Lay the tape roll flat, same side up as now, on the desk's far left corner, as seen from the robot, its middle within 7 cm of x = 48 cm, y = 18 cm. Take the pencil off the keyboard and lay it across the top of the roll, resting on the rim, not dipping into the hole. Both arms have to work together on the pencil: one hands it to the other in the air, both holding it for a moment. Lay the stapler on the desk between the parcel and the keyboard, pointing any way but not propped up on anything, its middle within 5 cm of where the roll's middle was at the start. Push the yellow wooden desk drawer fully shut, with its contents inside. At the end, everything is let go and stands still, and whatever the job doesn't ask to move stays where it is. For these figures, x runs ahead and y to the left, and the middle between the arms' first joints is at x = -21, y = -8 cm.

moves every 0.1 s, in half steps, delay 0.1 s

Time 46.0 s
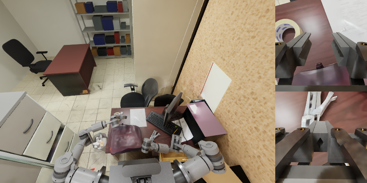C549 R539826345532583545591486461000e583771314 L452804413514587547596499473034e374741337

R520544443464488495500e527498522
R525542434460486497500e531498522
R527536426458486497500e534498523
R530526422458488497500e531496522
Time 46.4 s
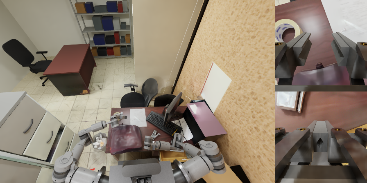C549 R544835332532592523593474475000e588771318 L452804413514587547596499473034e374741337

R527516424458490499500e531496522
R527508430462492499500e531496520
R522500441468492500500e525496518
R517498457476494500500e519496513
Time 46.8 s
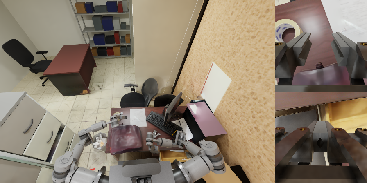C549 R549838316531595497594468491000e594770322 L452804413514587547596499473034e374741337

R510498475486498501500e514498507
R505498490e506500502
hold
hold
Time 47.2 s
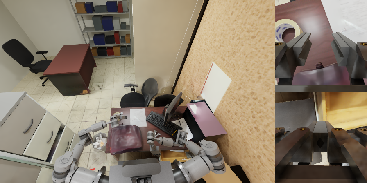C549 R551838311531594489595468495000e597770324 L452804413514587547596499473034e374741337

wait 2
R508516471488498503500e516506495
R531544402463494507500e557514482
R549552353449496510500e584520470
R541534379459500509500e572514473
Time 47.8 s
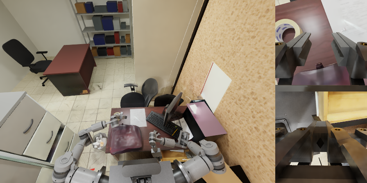C549 R555843298528592473596472504000e603771322 L452804413514587547596499473034e374741337

R520512447482502503500e533506488
R505502492
hold
hold
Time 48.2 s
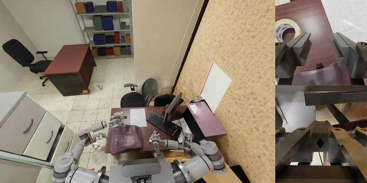C549 R560846286526588461596475507000e611773319 L452804413514587547596499473034e374741337

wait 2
R500508500
R500516500
R500518498
R500518498
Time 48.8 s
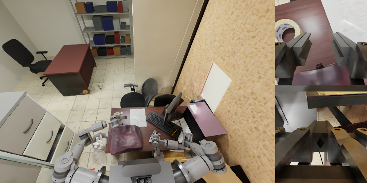C549 R559848286525588461597475507000e611773318 L452804413514587547596499473034e374741337

R500518500e502510478
R500518500e502510474
R500518498
R500518498
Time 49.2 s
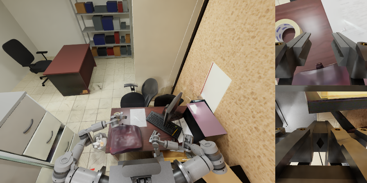C549 R559852286526588461597475507000e611774315 L452804413514587547596499473034e374741337

R500518500
R500518500
R500516500e501506482
R500516502e501506480
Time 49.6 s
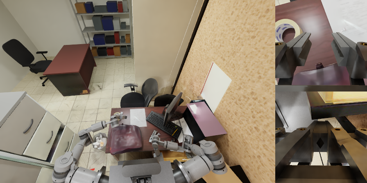C549 R559856286525588461597475507000e611775314 L452804413514587547596499473034e374741337

R502518502
R502512504
R499504510506498500500
R499502518510498501500
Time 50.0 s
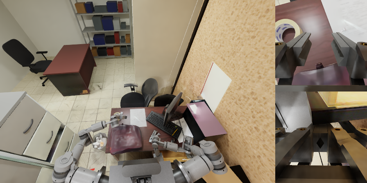C549 R559859287525588461597475507000e610775312 L452804413514587547596499473034e374741337

R501502520510498501500
R500500522510498501500
R500500522510498501500e503502492
R503502520508498501500e503504488
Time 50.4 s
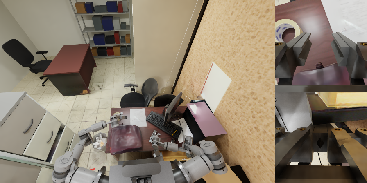C549 R559859290525591468597476507000e611775312 L452804413514587547596499473034e374741337

R501502516506500500500
R501500516508498501500
R501500520510498501500
R501500520510498501500
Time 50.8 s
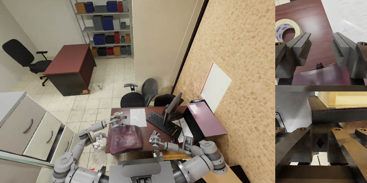C549 R559859294525593473597476507000e611776311 L452804413514587547596499473034e374741337

R501500520510498501500
R501500520508498501500
R500500522508498501500
R501500518508498499500e499504488
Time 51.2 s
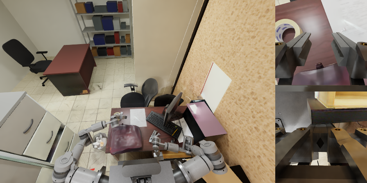C549 R559859298525595480597476507000e611775312 L452804413514587547596499473034e374741337

R501500516508498499500e499506484
R501500518510500501500
R501500520510498501500
R501500520508498501500
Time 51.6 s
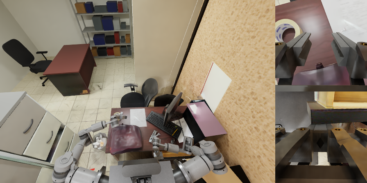C549 R559859302525596486597476507000e611776311 L452804413514587547596499473034e374741337

R501500520508498501500
R501500520510498501500
R501500516508498501500e503504488
R501500518508498501500e501504486
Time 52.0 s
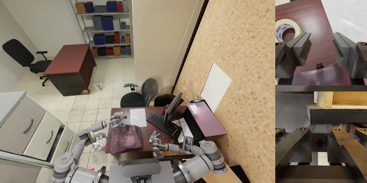C549 R559859306525597493597476507000e612776311 L452804413514587547596499473034e374741337

R501500520508500501500
R501500520508498501500
R501500520510498501500
R501500520510498501500
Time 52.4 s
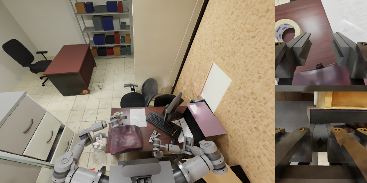C549 R559859310524597499597476507000e612776310 L452804413514587547596499473034e374741337

R501500520510498501500
R501500518508498501500e501504484
R501500518e501504484
R501500518504500500500
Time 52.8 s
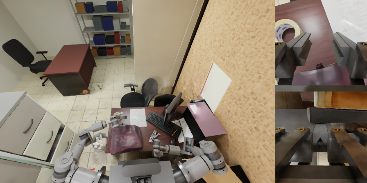C549 R559859314524597506597476507000e612776309 L452804413514587547596499473034e374741337

R501500518
R501500520504498500500
R501500520506498500500
R500500522
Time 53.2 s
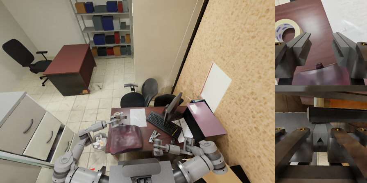C549 R559859317523597508597476507000e613776309 L452804413514587547596499473034e374741337

R501500520504500498500
R501500520e499502492
R501500514504500500500e503504488
R501500510
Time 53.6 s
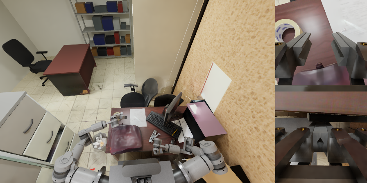C549 R559859321524597511597476507000e612776310 L452804413514587547596499473034e374741337

R501500514
R501500514
R501500516
R501500516
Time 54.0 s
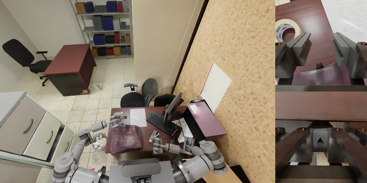C549 R559860323523597511597476507000e613776310 L452804413514587547596499473034e374741337

R501500518
R500500500
R500500500500500500500
R501500508
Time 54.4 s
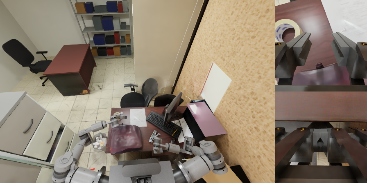C549 R559860323524597510597476507000e613776310 L452804413514587547596499473034e374741337

R500498504
R500498502
R502498502
R502498500
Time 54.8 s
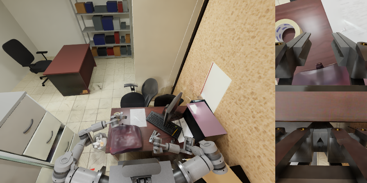C549 R559860323523597510597476507000e613776310 L452804413514587547596499473034e374741337

R500500500
R500500500
hold
R503490490
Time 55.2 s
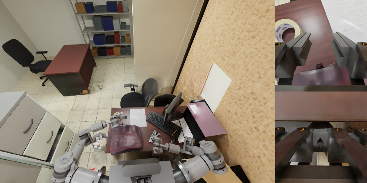C549 R559859323524597510597476507000e613776310 L452804413514587547596499473034e374741337

R502482478
R502448476
R501416480
R500404506500500500533
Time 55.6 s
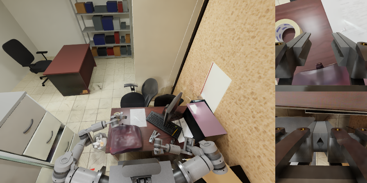C549 R559851319524596511597475507000e612776310 L452804413514587547596499473034e374741337

R498398530500500500533
R500406552500500500527
R505416567500500500509
R505454540
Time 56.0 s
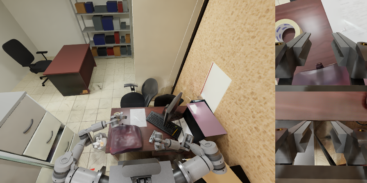C549 R559830327524596511597475507032e608773318 L452804413514587547596499473034e374741337

R501490510
hold
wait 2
R498496506502500502500e500500500
R491490519504504504500e494500500
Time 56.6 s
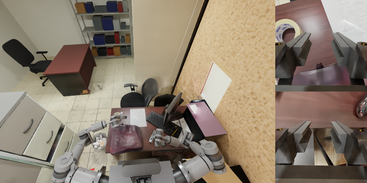C549 R559826331523597512597476506032e606771322 L452804413514587547596499473034e374741337

R483480537506506504500e486500497
R478470555507510509500e478500496
R477462569509514511500e476500496
R484454579509516511500e470498498
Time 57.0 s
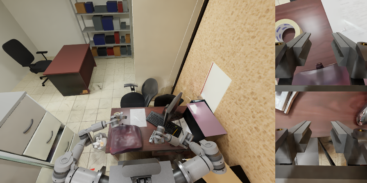C549 R556822339520597515598480502032e604771322 L452804413514587547596499473034e374741337

R494448584507520511500e464496497
R506448585507524509500e462496497
R522450582505528508500e460494497
R539454573501530508500e460492497
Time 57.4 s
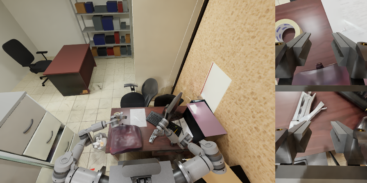C549 R555810359514597518598488484032e596770321 L452804413514587547596499473034e374741337

R552464558496532506500e460492497
R561474540492532505500e462490497
R569484521488530505500e466490498
R572494503484530505500e468490498
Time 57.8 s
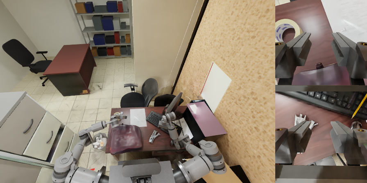C549 R567802371514598511593491463032e588768320 L452804413514587547596499473034e374741337

R569504489480528505500e470490498
R562510474477526506500e472490500
R553514464475524506500e476490498
R543516457477520506500e480492499
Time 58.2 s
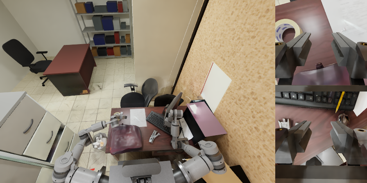C549 R582803368510599493584488447032e582766320 L452804413514587547596499473034e374741337

R535514456479516507500e484494497
R525512462481514507500e488494499
R516508471488510505500e492496499
R509504483494504502500e494498498
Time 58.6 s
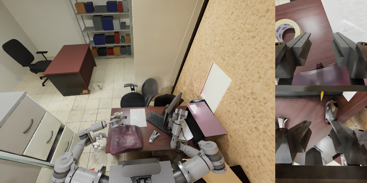C549 R589806359504597478579483441032e579765320 L452804413514587547596499473034e374741337

R503502492e498500500
hold
hold
hold
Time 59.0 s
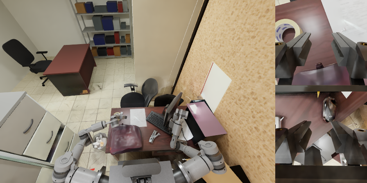C549 R590807358504597476578482440032e578765320 L452804413514587547596499473034e374741337

hold
R501500508502502502500e498496504
R506500528506504504500e491490511
R512500551514506505500e481484517
R521500570520508507500e473476520
R531502578522512508500e466468528
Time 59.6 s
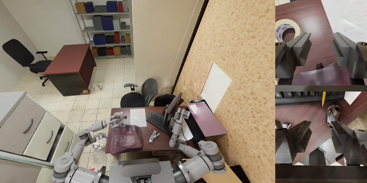C549 R592807365500599483577489437032e576762322 L452804413514587547596499473034e374741337

R540508579522514506500e462462529
R547514572520514505500e460458529
R552522558518514503500e460454529
R553532540514512501500e460454527
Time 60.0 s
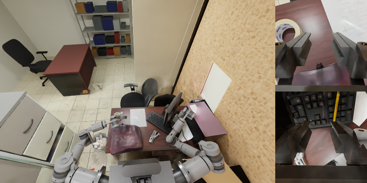C549 R602810382495600499570503429032e568754328 L452804413514587547596499473034e374741337

R549542520508512499500e462454525
R542548501504510498500e464454522
R533550486500506498500e469458518
R524548478496504496500e473464514
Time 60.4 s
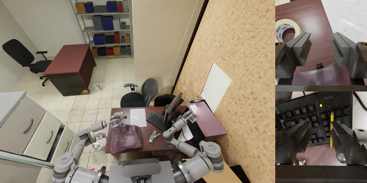C549 R613819385496600505565507424032e560744333 L452804413514587547596499473034e374741337

R514542475e477472508
R508532476496498498500e483478507
R503520484e492488503
R500506496e496496500
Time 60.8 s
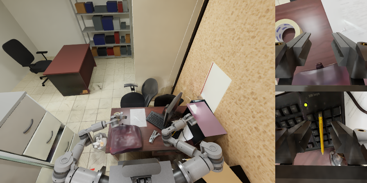C549 R616827380498600503565503424032e556739335 L452804413514587547596499473034e374741337

hold
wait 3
R500508500
R498516502500496500500
R498518502500494500500e516536479
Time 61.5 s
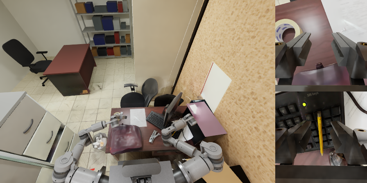C549 R616828380499600503565503424032e556739335 L452804413514587547596499473034e374741337

R500518502500494500500e520542473
R502518500498494498500
R500516500500496498500
R500512500e511522485
